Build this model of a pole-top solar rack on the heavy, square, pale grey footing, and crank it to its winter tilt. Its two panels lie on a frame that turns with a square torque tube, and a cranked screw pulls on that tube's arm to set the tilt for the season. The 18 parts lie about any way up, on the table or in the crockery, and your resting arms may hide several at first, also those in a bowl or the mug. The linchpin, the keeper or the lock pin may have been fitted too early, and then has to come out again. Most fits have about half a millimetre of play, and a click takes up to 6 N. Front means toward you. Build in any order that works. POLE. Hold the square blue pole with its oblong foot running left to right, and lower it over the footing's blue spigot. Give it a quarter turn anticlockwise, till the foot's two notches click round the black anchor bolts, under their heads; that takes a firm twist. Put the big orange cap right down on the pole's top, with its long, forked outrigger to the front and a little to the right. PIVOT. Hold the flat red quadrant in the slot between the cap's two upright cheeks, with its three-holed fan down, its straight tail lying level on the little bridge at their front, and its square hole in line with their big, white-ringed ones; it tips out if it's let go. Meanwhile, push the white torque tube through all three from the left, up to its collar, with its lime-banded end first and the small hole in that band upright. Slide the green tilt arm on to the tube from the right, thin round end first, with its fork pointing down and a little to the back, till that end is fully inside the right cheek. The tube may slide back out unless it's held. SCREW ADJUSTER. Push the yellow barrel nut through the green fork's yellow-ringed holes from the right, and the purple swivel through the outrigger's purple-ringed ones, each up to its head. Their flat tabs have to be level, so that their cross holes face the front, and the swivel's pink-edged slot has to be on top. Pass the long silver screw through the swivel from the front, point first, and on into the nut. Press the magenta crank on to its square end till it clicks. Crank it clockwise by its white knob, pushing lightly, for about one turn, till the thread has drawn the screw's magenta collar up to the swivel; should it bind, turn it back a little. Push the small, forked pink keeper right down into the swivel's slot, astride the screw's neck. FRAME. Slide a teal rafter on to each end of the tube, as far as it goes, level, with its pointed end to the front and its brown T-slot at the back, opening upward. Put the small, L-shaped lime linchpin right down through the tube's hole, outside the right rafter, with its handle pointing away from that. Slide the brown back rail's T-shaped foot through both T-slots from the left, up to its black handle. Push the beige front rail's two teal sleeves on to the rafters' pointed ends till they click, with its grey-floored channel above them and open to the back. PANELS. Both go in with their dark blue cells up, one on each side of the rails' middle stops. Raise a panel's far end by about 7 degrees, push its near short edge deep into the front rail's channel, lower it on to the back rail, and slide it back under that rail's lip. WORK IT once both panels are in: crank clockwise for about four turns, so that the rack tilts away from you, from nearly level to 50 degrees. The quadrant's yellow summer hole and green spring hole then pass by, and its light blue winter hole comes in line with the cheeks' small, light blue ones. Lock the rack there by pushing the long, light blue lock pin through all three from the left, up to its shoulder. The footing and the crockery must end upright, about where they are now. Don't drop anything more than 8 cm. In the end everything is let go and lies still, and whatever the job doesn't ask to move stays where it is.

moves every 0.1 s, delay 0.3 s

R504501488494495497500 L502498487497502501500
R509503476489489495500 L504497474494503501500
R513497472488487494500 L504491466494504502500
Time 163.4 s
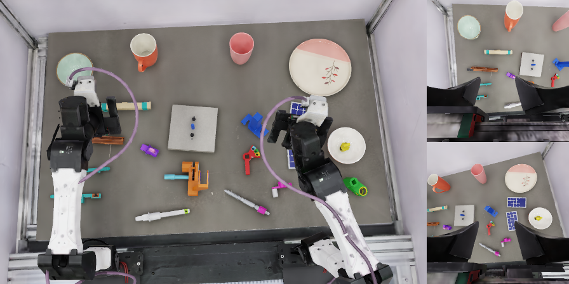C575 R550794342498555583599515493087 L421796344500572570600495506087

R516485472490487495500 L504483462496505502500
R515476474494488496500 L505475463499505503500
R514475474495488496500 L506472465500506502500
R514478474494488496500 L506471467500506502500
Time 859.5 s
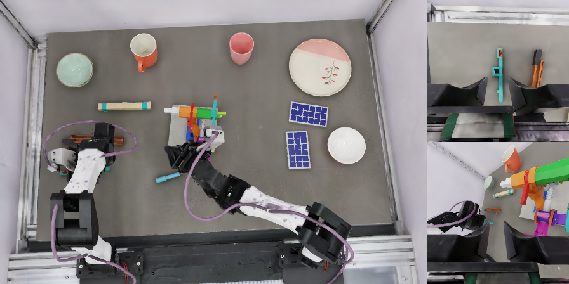C575 R468813330446529579568570520033 L395853317431572493490500599052

L495513499
L494514497
L496511499
L498508501
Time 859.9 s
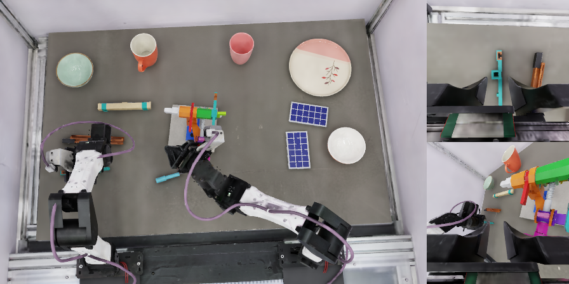C575 R468813330446529579568570520033 L393854317431572493490500599052

L499506503
L500506502
L500506502
L500506501
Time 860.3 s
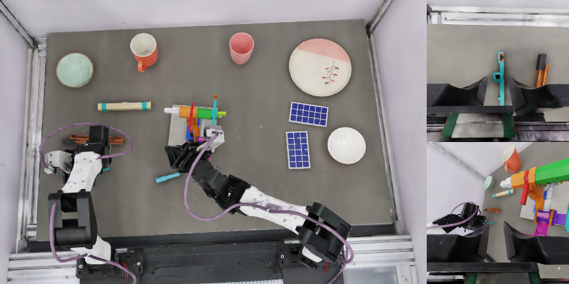C575 R468813330446529579568570520033 L392856317431572493490500600052

L500506501
L500505500
L500504500
L500503499
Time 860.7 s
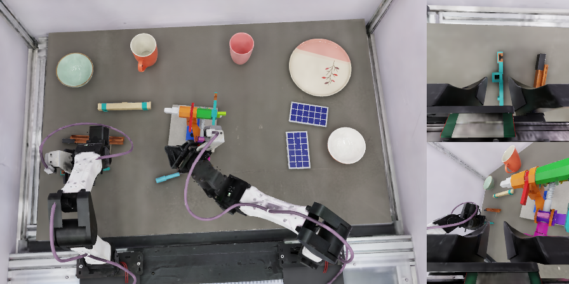C575 R468813330446529579568570520033 L392856317431572494490499600052

L500503499
L500502499
hold
hold
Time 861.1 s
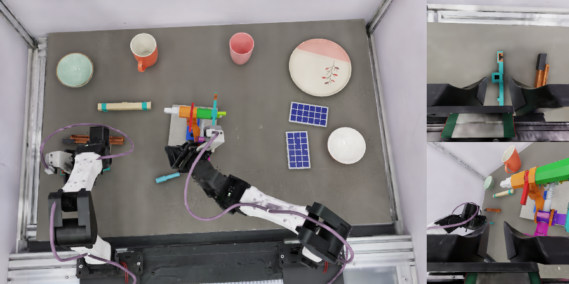C575 R468813330446529579568570520033 L392857317431572494490499600052

hold
hold
L500499500499500500460
L500499500499500500460
L500499500499500500460
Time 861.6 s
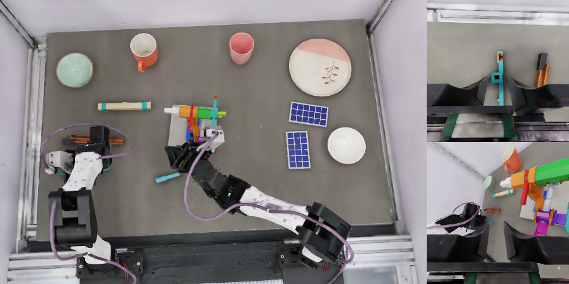C575 R468813330446530579568570520033 L392857317431572494490499600052

L500499500499500500473
L500499500499500500473
L500499500499500500473
hold
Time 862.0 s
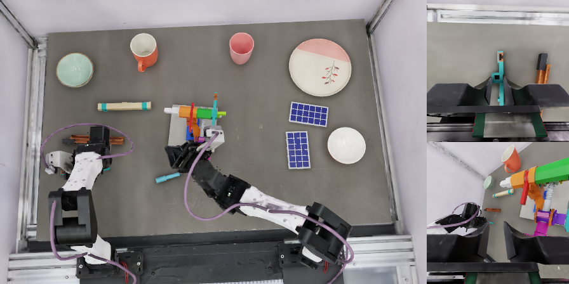C575 R468813330446530579569570520033 L392857317431572494490500600027

hold
hold
hold
hold
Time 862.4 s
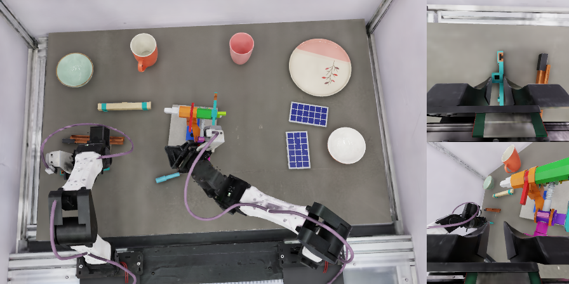C575 R468813330446530579569570520033 L392857317430571493490500600028

hold
hold
L501499502
L500499502
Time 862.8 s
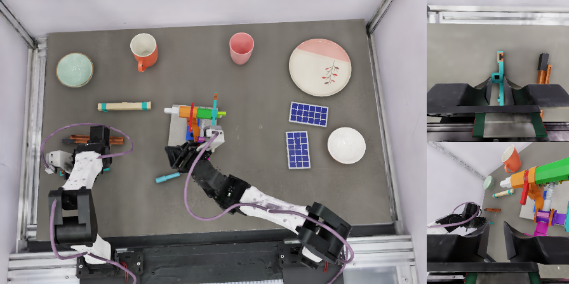C575 R468813330446530579569570520033 L392857316430571492490501600028

L502485499499501498490
L504470496497503497490
L510465506503507493490
L515465515510511489490
L518474518514513487490
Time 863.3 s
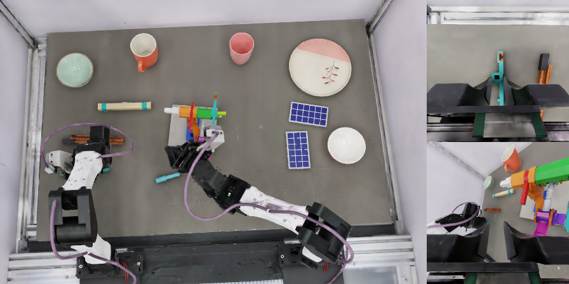C575 R468813330446530579569570520033 L392856316431571491491503600028

L520482520515514486490
L520489519515514486490
L520494517514514486490
L521495515514514486490
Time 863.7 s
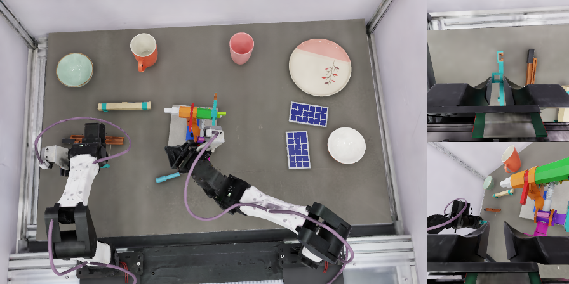C575 R468813330446530579569570520033 L395845320437577504501495600028

L521493517515514486490
L522491518516515486490
L521490518517515487490
L522490519517515487490
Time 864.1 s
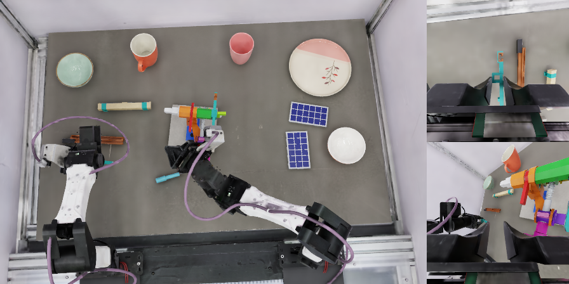C575 R468813330446530579569570520033 L399843323447583519511485598028

L522489520517515487490
L522488521517515486490
L522488521518516486490
L523487520518516486490
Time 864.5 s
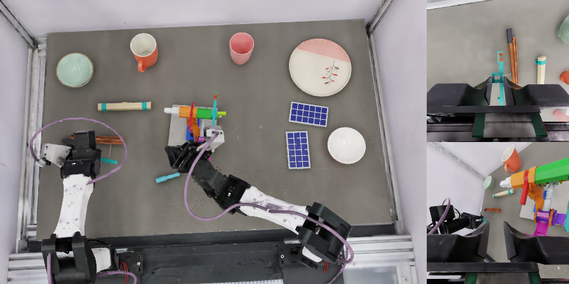C575 R468813330446530579569570520033 L403841325458585532519474595028

L524485520519516487490
L524483521520516487490
L524482521520516487490
L523481521520516487490
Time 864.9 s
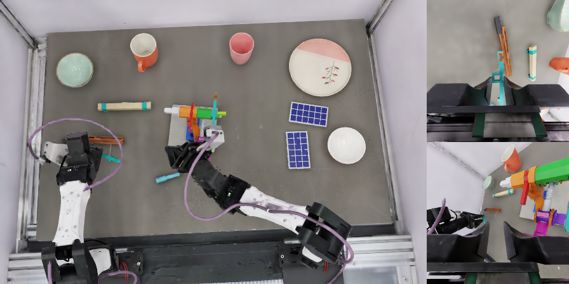C575 R468813330446530579569570520033 L407840328472585544525462589028

L523480522520517487490
L524479521521517487490
L524478520521517487490
L524477520522517487490
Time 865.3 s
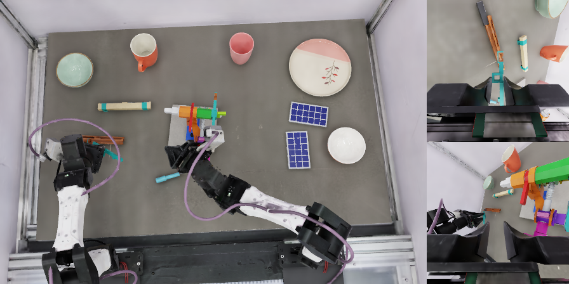C575 R468813330446530579569570520033 L412837332488581557530448580028

L524475520522517487490
L524474520523518487490
L525475518522518488490
L524477517521518488490
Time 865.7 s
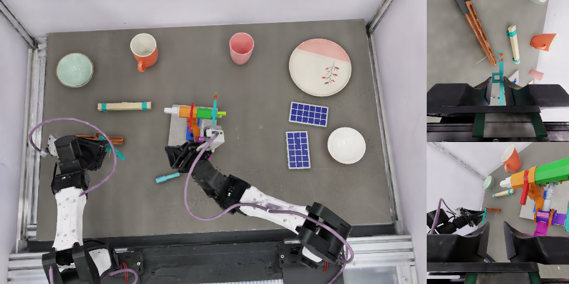C575 R468813330446530579569570520033 L416835335503575567531436570028

L524479516521518488490
L524479515521518487490
L524478514521518487490
L524476513521518487490
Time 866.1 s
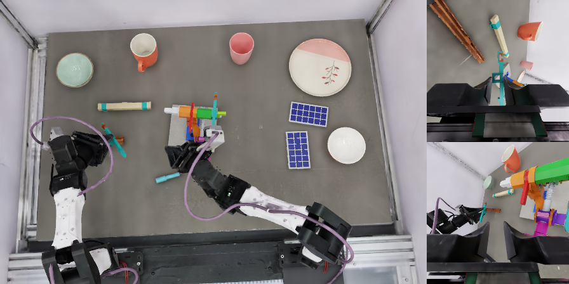C575 R468813330446530579569570520033 L420830340518564575531424557028

L524474513521518487490
L524474511521518487490
L523474509521518487490
L524474507521518487490
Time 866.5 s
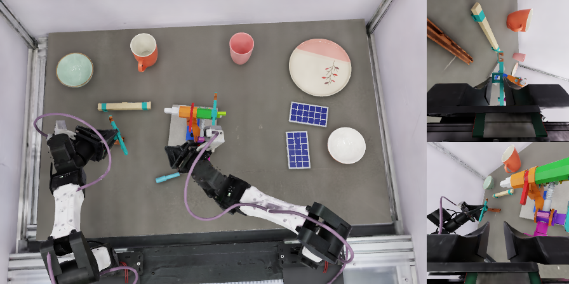C575 R468813330446530579569570520033 L424828344533553578529415545028

L525473506521519487490
L525473505521519487490
L525473503521519487490
L524473501520519488490
